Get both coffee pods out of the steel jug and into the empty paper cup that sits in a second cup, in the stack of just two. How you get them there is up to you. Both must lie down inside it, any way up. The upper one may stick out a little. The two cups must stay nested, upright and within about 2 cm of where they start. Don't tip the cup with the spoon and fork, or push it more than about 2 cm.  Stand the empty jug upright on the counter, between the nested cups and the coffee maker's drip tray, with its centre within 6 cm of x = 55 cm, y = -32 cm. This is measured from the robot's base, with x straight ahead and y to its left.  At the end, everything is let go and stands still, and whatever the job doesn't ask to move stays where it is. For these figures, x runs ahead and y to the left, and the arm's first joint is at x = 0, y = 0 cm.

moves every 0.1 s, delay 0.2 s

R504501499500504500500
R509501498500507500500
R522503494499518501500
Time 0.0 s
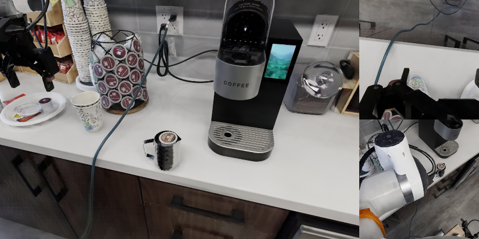C537 R412566366497600498401497515088e361454270

R534505491498527502500
R549506488498537502500
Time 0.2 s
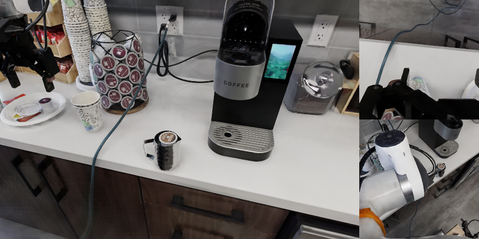C537 R413566365497600498402497519088e361454270

R558507488497544503500
R562508489497548503500
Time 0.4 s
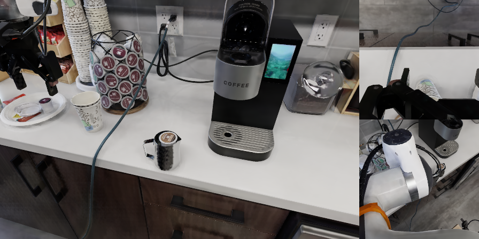C537 R417567363496600497405497532088e362454271

R564509490497550504500
R564509491497551504500
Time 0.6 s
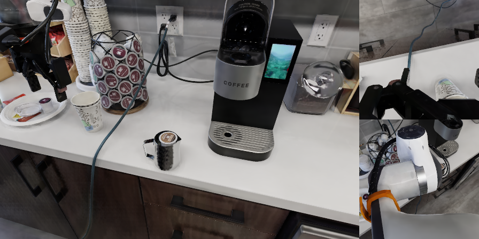C537 R426568360494600497414496552088e363454274

R564509491496551504500
R564510490497550506500
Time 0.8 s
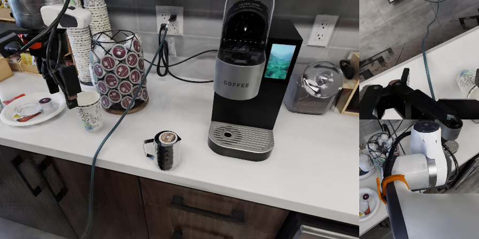C537 R435569357492600498430496571088e366454277

R564510490497549509500
R564511489499548514500
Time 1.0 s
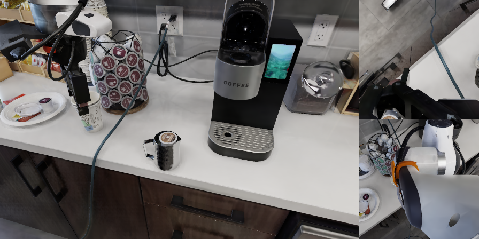C537 R444571355491600500451496587088e370455282

R565511489501547518500
R567512490503545522500
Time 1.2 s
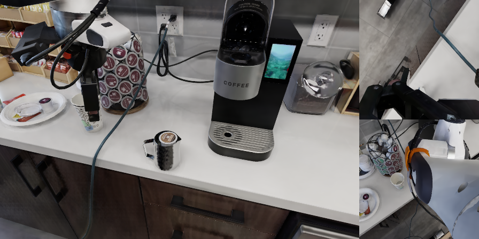C537 R453572352487599502474494596088e374456286

R569513490504544524500
R571514491505543525500
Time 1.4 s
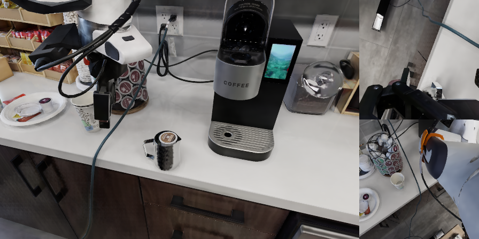C537 R462574349479597508498491600088e380459291

R572515492506543525500
R570517494506542525500
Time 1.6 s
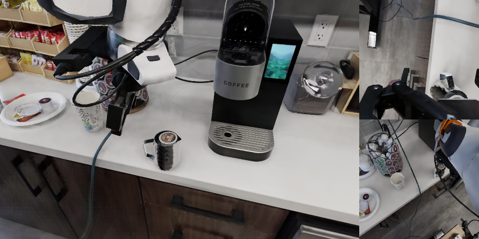C537 R471576346471594517522489597088e388463296

R568517495506541525500
R556521502506538522500
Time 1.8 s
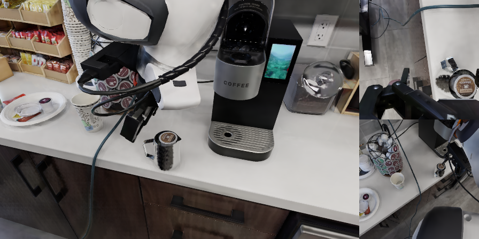C537 R481578344465589529545489589088e397468299

R545525508505535518500
R526529517503529513500
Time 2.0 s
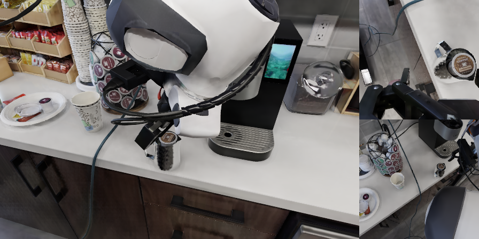C537 R490581342463584540564492576088e406475301

R510529525502524509500
R503522525501517505500
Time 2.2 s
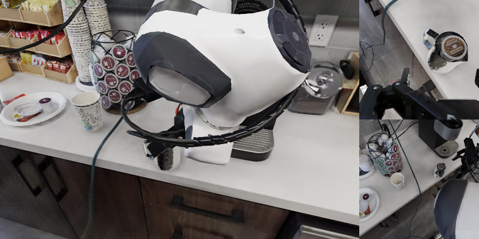C537 R496586342464580549577496564088e412480301

R499515521501513503500
R498506513501509502500
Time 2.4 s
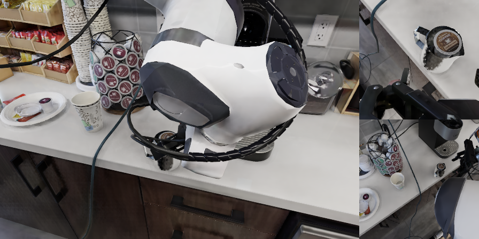C537 R498591344466578553583499555088e414483302

R499500508501506501500
R500497504501505501500
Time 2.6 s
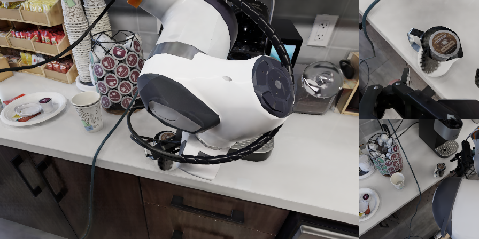C537 R498594347468577555586500551088e414484303

R501496504501504501500
R501495504501504501500
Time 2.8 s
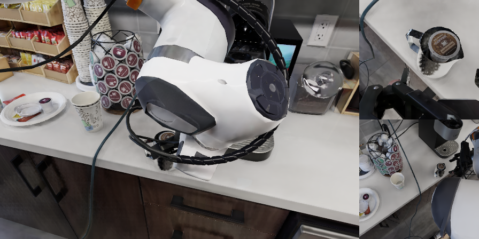C537 R497595348468577555587500550088e414484304

R501495504501504501500
R500496503
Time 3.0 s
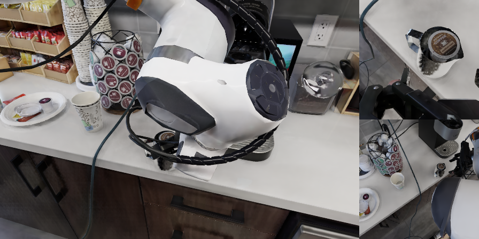C537 R497595348468577555587500550088e414484304

R499496502
R498497502
